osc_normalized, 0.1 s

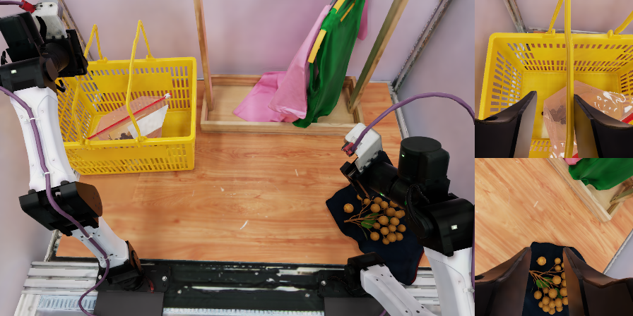R 188 -234 333, 73 43 -52, 65 -68 34, 35. L 446 426 390, 88 7 -47, 8 -100 0, 41. Camera -167 0 971, 51 3 -86, 3 -100 -1

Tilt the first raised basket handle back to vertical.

[0.000, 0.000, 0.000, 0.000, 0.000, 0.000, 0.20, -0.003, 0.041, 0.003, 0.000, 0.000, 0.000, 0.11]
